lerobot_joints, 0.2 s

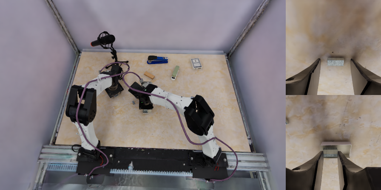R joints 54 122 97 -52 17 51, 280 38 43, 34 0 -94, 1 -100 0, 24. L joints -13 112 75 -40 -16 -50, 380 240 17, 27 22 -94, 62 -79 -1, 48. Camera -88 31 913, 46 3 -89, 4 -100 -1
{"right_j1.pos": 53.9, "right_j2.pos": 122.5, "right_j3.pos": 96.9, "right_j4.pos": -52.1, "right_j5.pos": 17.4, "right_j6.pos": 50.9, "right_grip.pos": 27, "left_j1.pos": -12.9, "left_j2.pos": 111.5, "left_j3.pos": 74.9, "left_j4.pos": -40.0, "left_j5.pos": -15.7, "left_j6.pos": -49.5, "left_grip.pos": 54}

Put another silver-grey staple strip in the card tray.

{"right_j1.pos": 53.5, "right_j2.pos": 122.6, "right_j3.pos": 96.7, "right_j4.pos": -51.6, "right_j5.pos": 17.1, "right_j6.pos": 50.6, "right_grip.pos": 21, "left_j1.pos": -12.9, "left_j2.pos": 111.5, "left_j3.pos": 74.9, "left_j4.pos": -40.0, "left_j5.pos": -15.7, "left_j6.pos": -49.5, "left_grip.pos": 54}
